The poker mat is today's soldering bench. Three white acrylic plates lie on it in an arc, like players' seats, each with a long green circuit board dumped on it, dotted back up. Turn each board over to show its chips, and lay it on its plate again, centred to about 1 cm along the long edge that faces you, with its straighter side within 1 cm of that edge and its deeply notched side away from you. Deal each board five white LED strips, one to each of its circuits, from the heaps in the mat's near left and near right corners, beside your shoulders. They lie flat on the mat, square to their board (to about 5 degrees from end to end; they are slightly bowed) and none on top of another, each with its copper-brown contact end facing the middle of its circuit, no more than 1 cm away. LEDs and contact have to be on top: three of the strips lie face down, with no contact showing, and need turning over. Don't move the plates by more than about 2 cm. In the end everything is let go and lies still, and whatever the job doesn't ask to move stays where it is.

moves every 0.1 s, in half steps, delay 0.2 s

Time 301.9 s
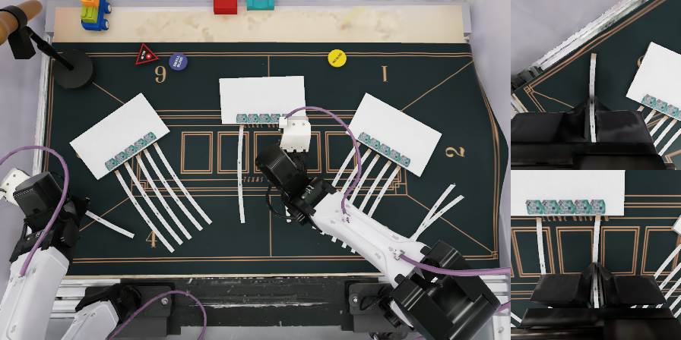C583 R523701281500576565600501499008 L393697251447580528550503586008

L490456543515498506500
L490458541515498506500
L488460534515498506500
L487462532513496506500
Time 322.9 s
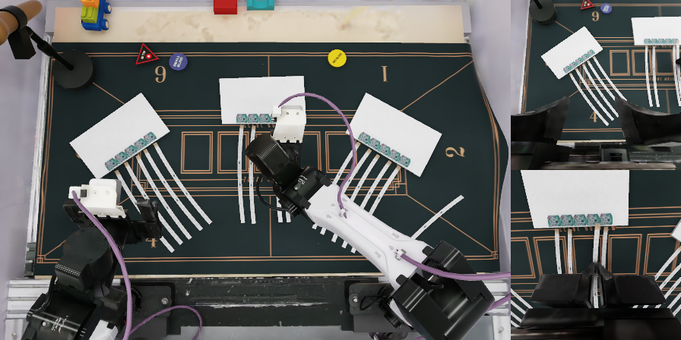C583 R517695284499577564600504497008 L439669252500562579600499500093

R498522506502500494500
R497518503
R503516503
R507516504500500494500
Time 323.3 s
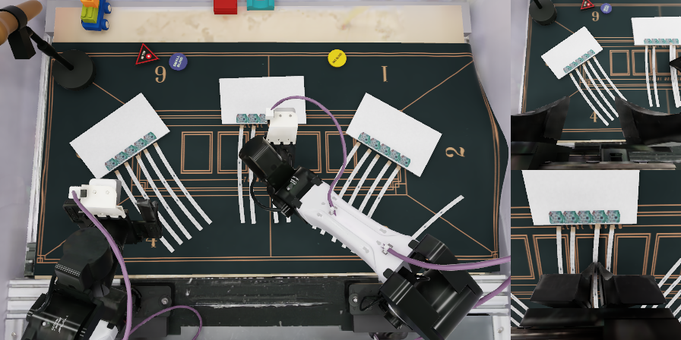C583 R515699284499577564600503499008 L439669252500562579600499500093

R512518503498502493500
R515518500498502493500
R515514500498502493500
R515506500500502494500
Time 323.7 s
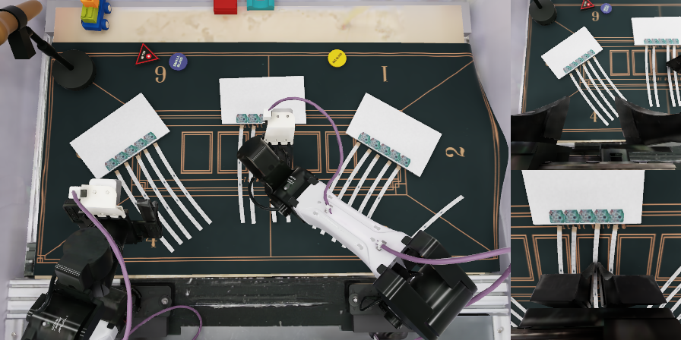C583 R514701285499577564600503499008 L439669252500562579600499500093

R515506500500502494500
R515506500500502494500
R516506501500502494500
R515506500500502494500
R515506500
R513506500
R511506499
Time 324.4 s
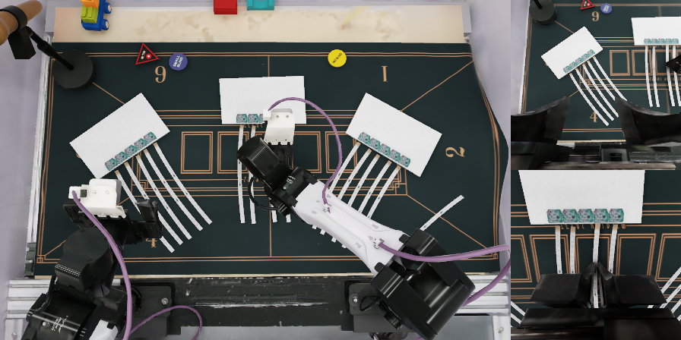C583 R514701285499577564600502499008 L439668252500562579600499500093

R509506498
R507504496
R507504496
R506504495
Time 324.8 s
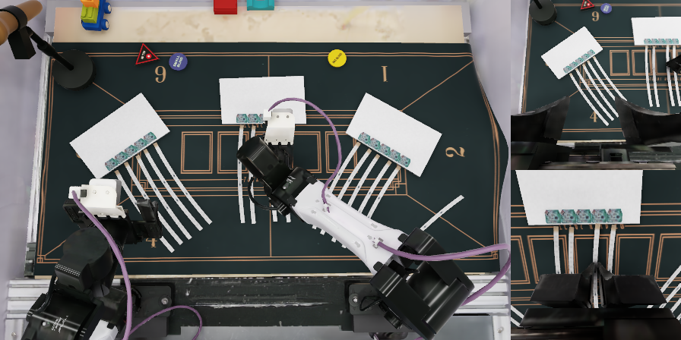C583 R515701285501576564600501498008 L439668253500562579600499500093

R506504495
R504504495
R503502497
R503502497
R503502497
R503502497
R503502497
R503502497
R503502497
R501502496
R501502496
R501502496498500499514
R503502497498500499513
R502502499498500499510
R495498503
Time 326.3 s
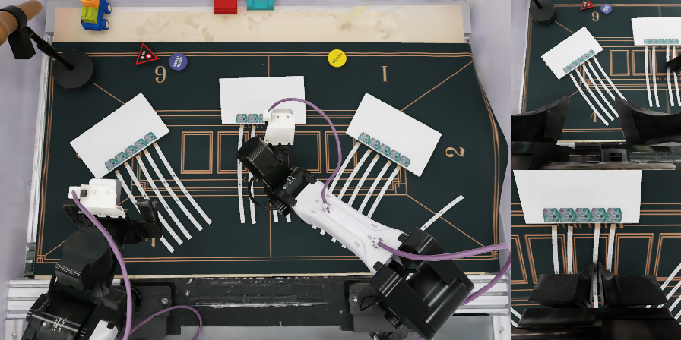C583 R515702285501577564600500498010 L439668253500562579600499500093

R492496506
R492494506
R491490508505500506500
R489486509505500506500
R483474514508500509500
R478462519511500512500
R479446527513500514500
R482432532516500517500
R509424542516504517500
R533416549514508517500
R535424546513508514500
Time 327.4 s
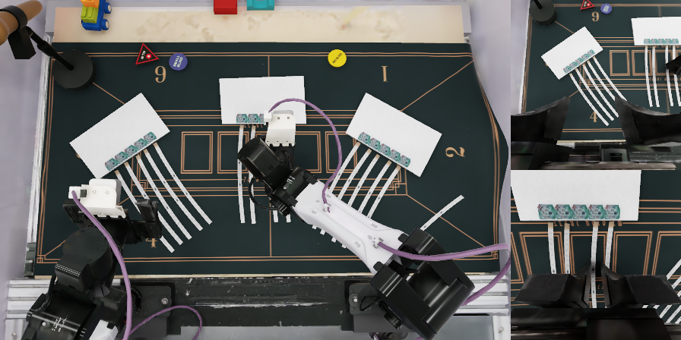C583 R516701284502577563600499498021 L439668253500562579600499500093

R550442535509508511540
R560460522505508506540
R573470515501508504533
R552468513503506505506
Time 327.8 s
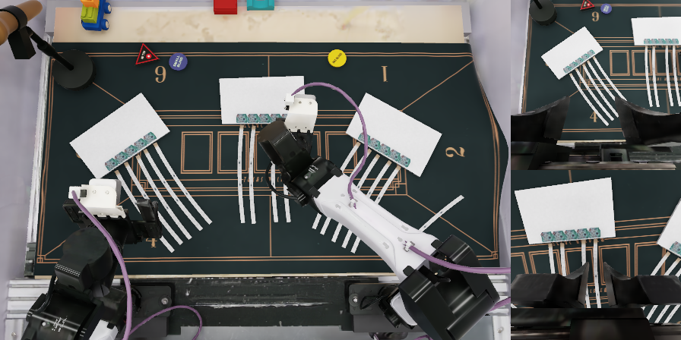C583 R524694291504574567600503491046 L439668253500562579600499500093

R561466514503508505500
R562468508503506505500
R576470505501508504500
R559470505503506505500
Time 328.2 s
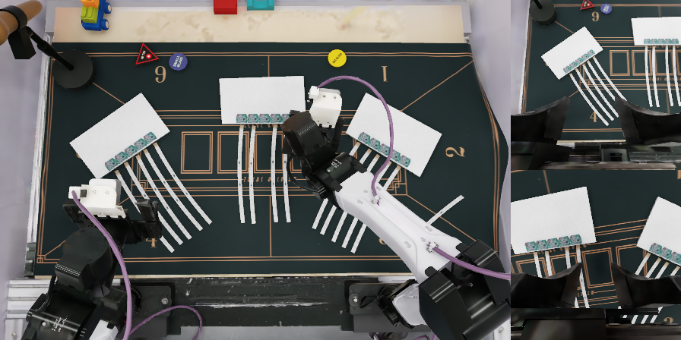C583 R534692294508575566599503485065 L439668253500562579600499500093

R561470505503508503500
R563472500503508503500
R574474495501508502500
R559474497501506504500
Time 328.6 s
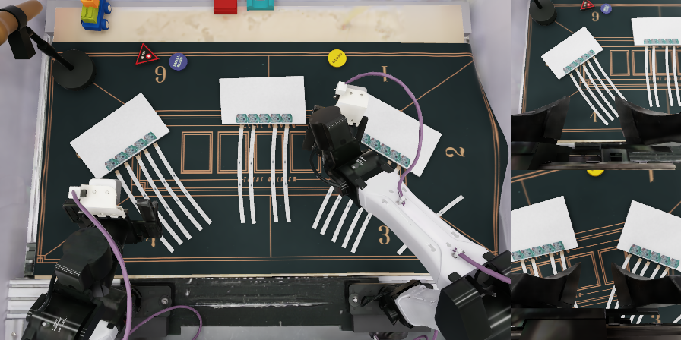C583 R547690294513575565598502478065 L439668253500562579600499500093

R564474496503508505500
R562476489503508505500
R574480482501510502500
R557478490503506503500
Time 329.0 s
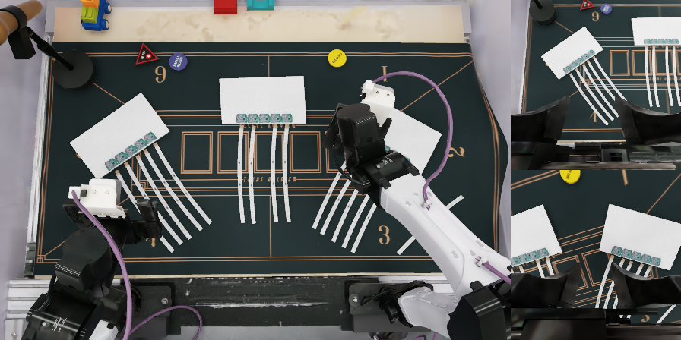C583 R559689294518576563596502471065 L439668253500562579600499500093

R560478488503508503500
R561482483501508502500
R574484476501510502500
R558482481503508503500
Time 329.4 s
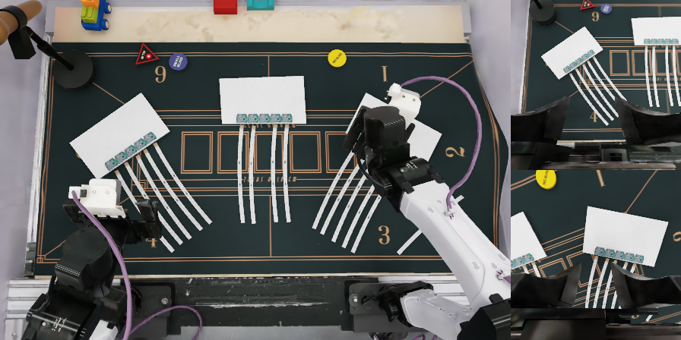C583 R570688292522576561594501465065 L439668253500562579600499500093

R557482477503508503500
R556484473503508503500
R568488466501510502500
R553486474501508502500
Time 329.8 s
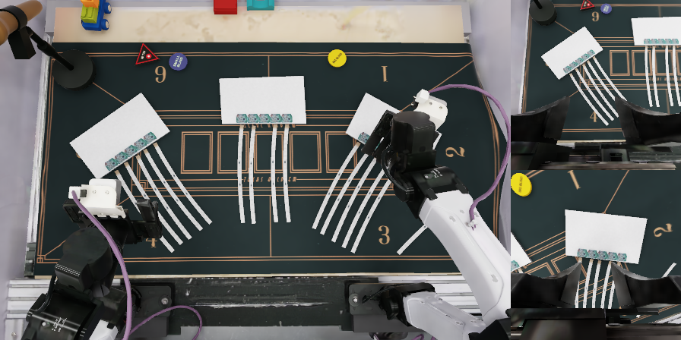C583 R582687288527576559590500457065 L439668253500562579600499500093

R552488471501508502500
R550490465501508502500
R562494453501510502500
R550490465503510503500
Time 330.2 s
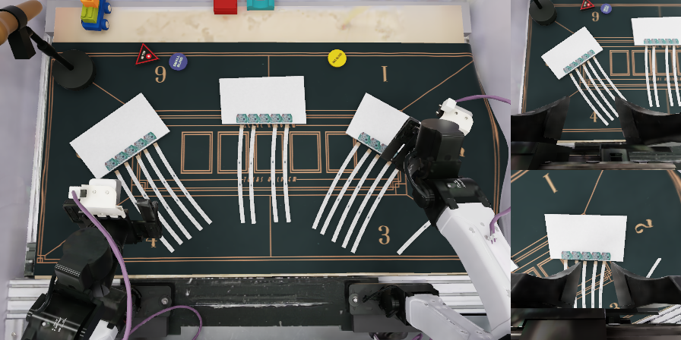C583 R592686283532577556587500450065 L439668253500562579600499500093

R546490463503508503500
R545494459503508503500
R556500445501512502500
R544496457501510502500
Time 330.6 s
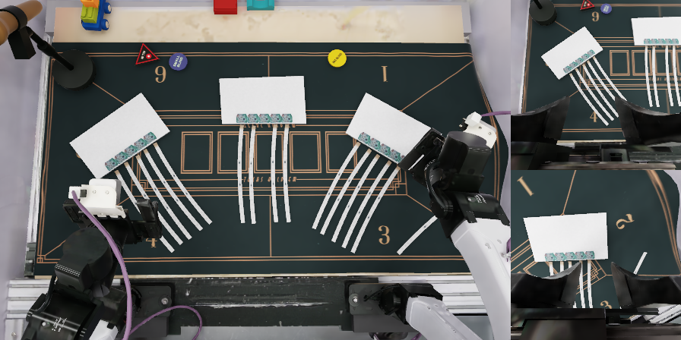C583 R602686276536577553582500443065 L439668253500562579600499500093

R538496457504508501500
R536500454504508501500
R545504438501512502500
R538498457504510501500
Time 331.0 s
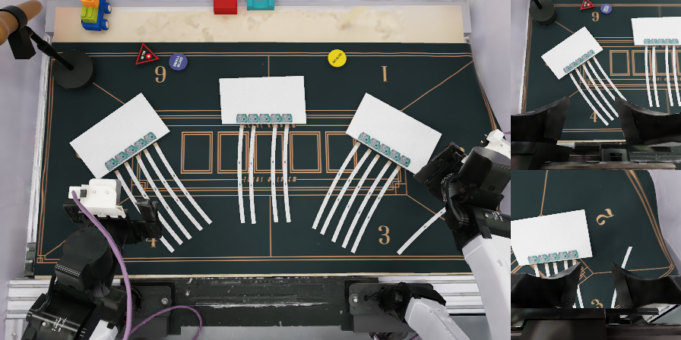C583 R610687268541577548577499436065 L439668253500562579600499500093

R530498461504508501500
R521502464504506501500
R519506462504506501500
R521502464504508501500
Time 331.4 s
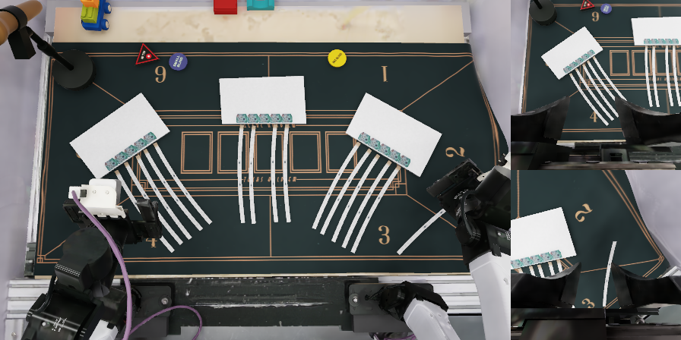C583 R617687259545577544571499430065 L439668253500562579600499500093

R514500475504504501500
R509498484
R506500487504502501500
R505500489
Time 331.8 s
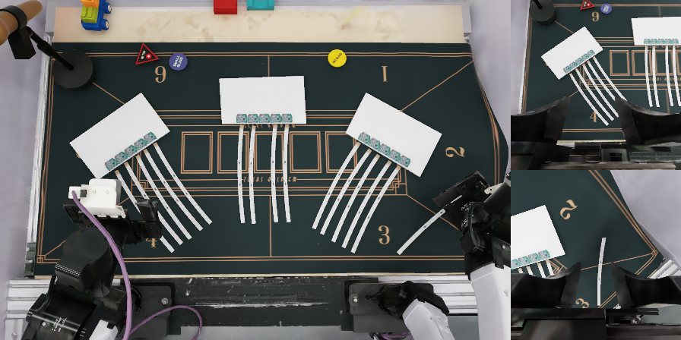C583 R621688253548577542567499426065 L439668253500562579600499500093

R505500489504504501500
R508498488506504502500
R505498489506504500500
R505498491506502500500
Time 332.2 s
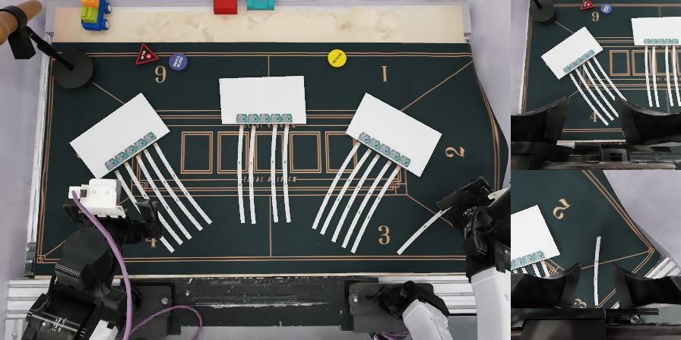C583 R623689250549578540565498424065 L439668253500562579600499500093

hold
R499496504
R498496506
R498496508
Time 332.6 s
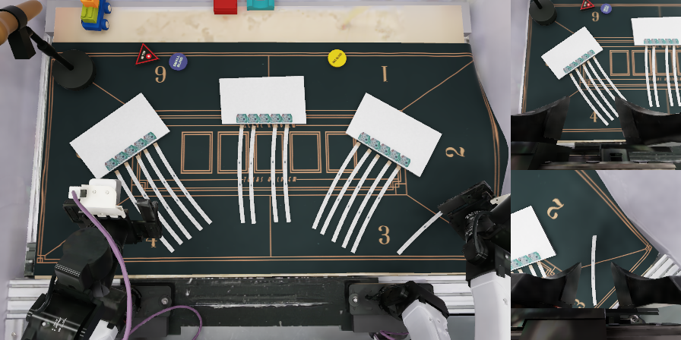C583 R624689248550577539563499422065 L439668253500562579600499500093

R498496506
R500494506
R500496506
R503496505
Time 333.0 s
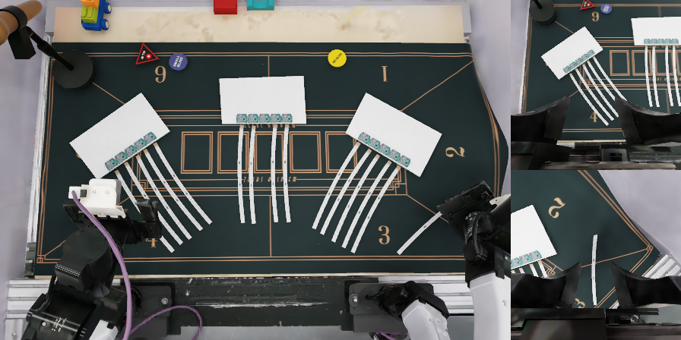C583 R623689248549577540563500423065 L439668253500562579600499500093

R503498505
hold
hold
hold
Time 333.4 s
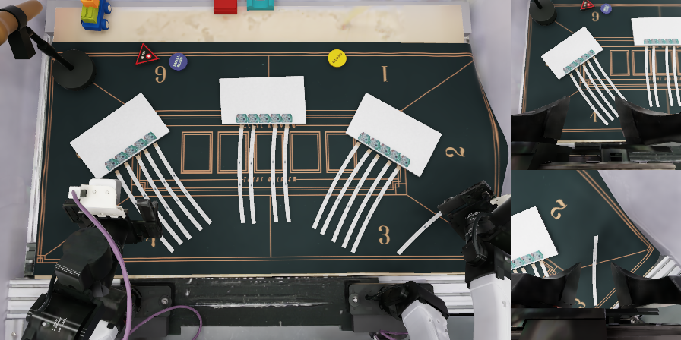C583 R623689249549577541564501423065 L439668253500562579600499500093

hold
hold
R503502503502502499494
R508502509505504497494
R507512510507506496488
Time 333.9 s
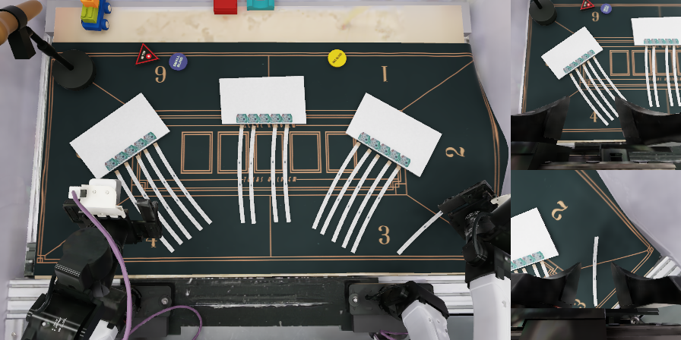C583 R624689249550576542564501423064 L439668253500562579600499500093

R507522512510506495488
R504538507507508496488
R505544506505508497488
R504542507502508499488
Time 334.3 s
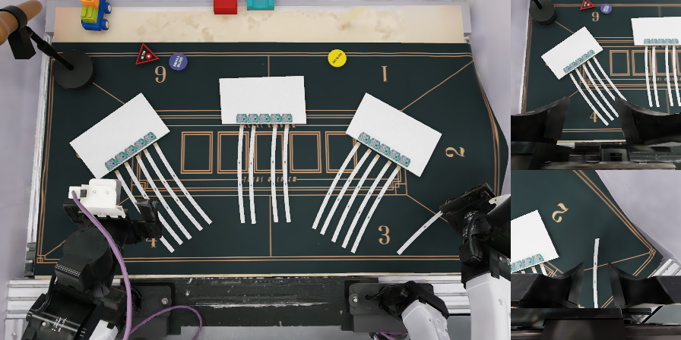C583 R624691250551574543563502423049 L439668253500562579600499500093

R502538507498506501488
R502528507498504501490
R500520506498504501494
R501514504
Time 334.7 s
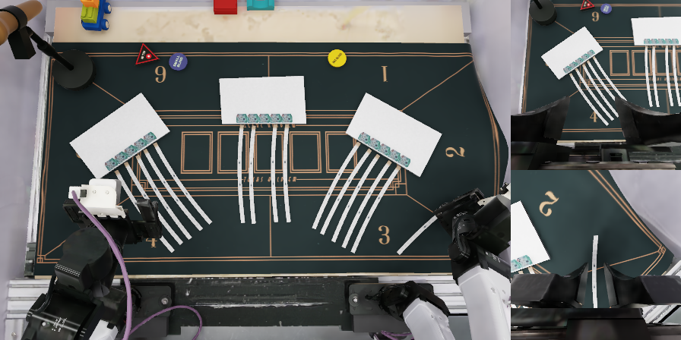C583 R624699249551576541562501422033 L439668253500562579600499500093

R499510504
R499510502
R499512502
R498512499
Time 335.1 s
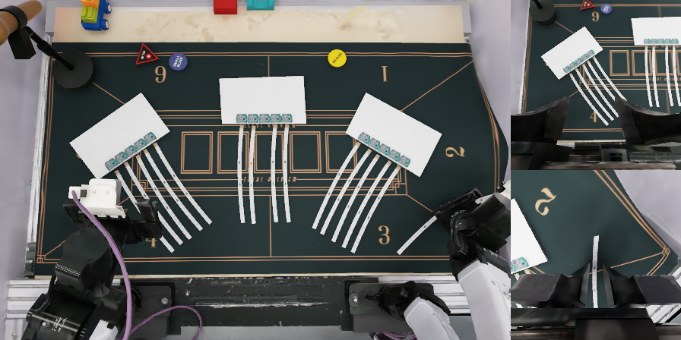C583 R624701250550576541562501422029 L439668253500562579600499500093

R498514499
R497510497
R497510497
R497508497
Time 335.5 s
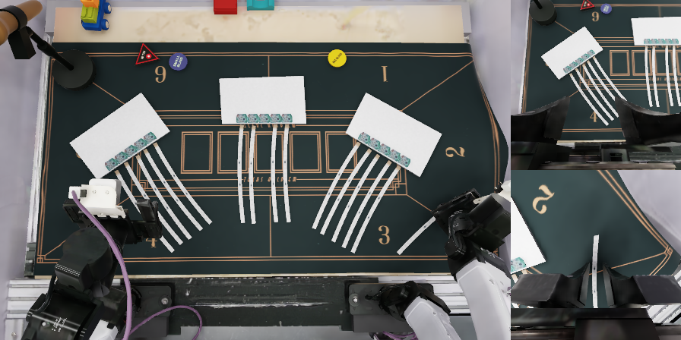C583 R624702249550576541562501422029 L439668253500562579600499500093

R497508497
R495508496495502503494
R495508496495502503494
R495508496497502503488
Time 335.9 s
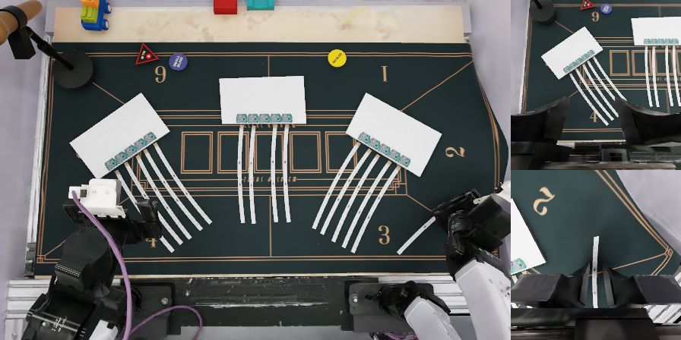C583 R625702250551575541562501421028 L439668253500562579600499500093

R492508498497502503488
R490508497498500506489
R490508499498498506492
R490508499498498506493
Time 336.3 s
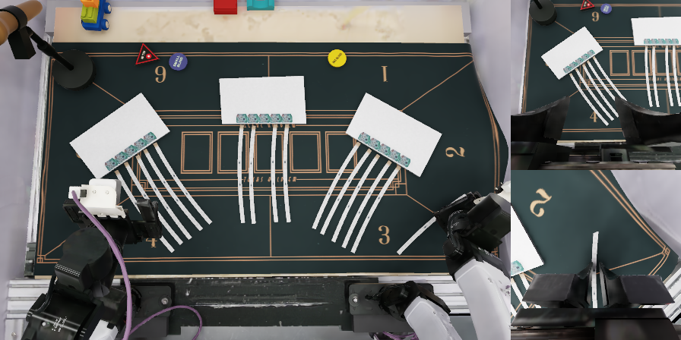C583 R625702249553575540560499420013 L439668253500562579600499500093

R488508499498498506495
R490508499498498506495
R490506497496498505495
R490506497496498505495
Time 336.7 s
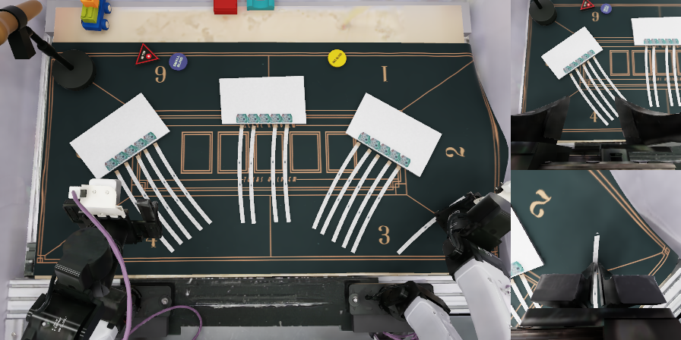C583 R625702249554575539560499420008 L439668253500562579600499500093

R492504498498498506504
R492500500
R492492500
R494484500499500504500
R492470498497502503500
R490454497497504503500
R485440514
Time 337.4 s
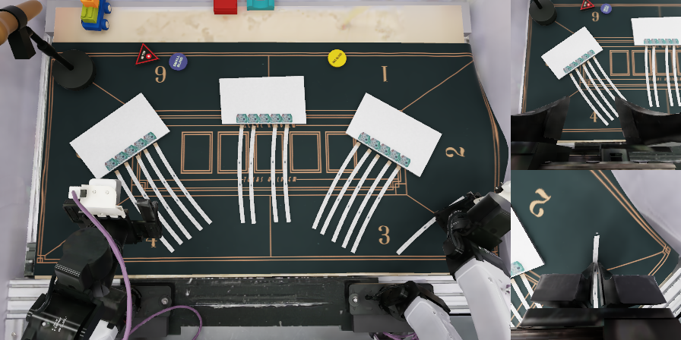C583 R625702249553575539559500420008 L439668253500562579600499500093

R486428533506504495500
R493436538507504492500
R504448528507504490500
R515458519507506490500
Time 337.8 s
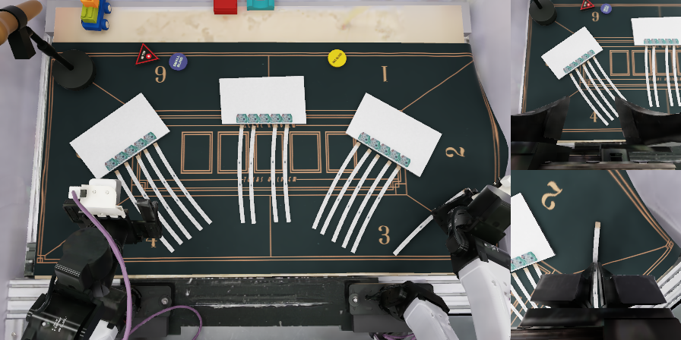C583 R620699250548579537561501421008 L439668253500562579600499500093

R519460522510504488500
R518456530512502487500
R520456531512502487500
R523456528510504486500
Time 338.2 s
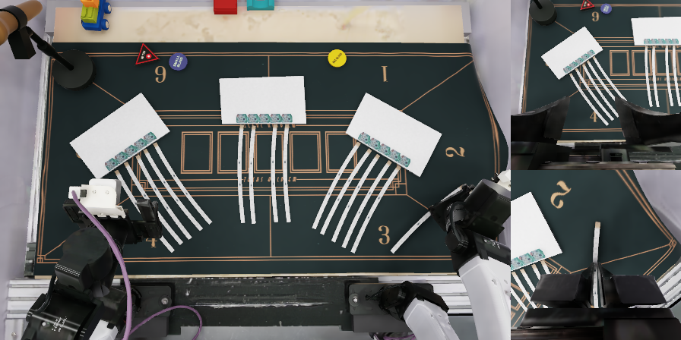C583 R617697252546580538562501421008 L439668253500562579600499500093

R527460522510506486500
R526464518508506486500
R525466516508504488500
R525466516508504488500
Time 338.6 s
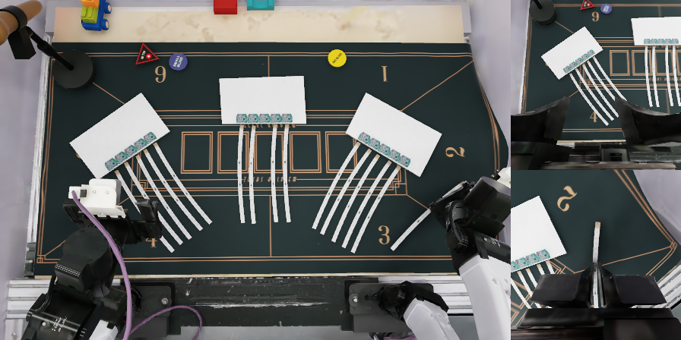C583 R617695254547579539562502422008 L439668253500562579600499500093

R521470514508504488500
R518476511507502492500
R511484505504502493500
R507488506
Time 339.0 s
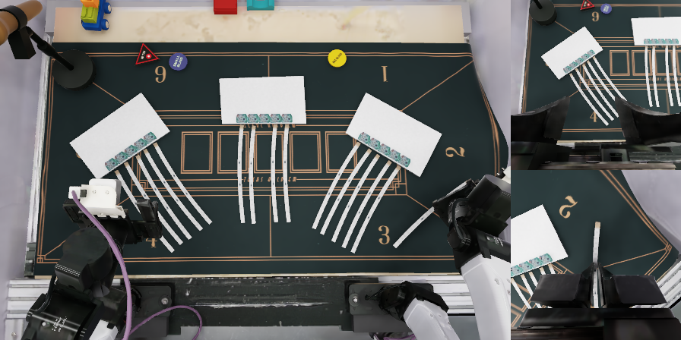C583 R619693255550577539561501421008 L439668253500562579600499500093

R505490506
R503496505
R501498504
hold
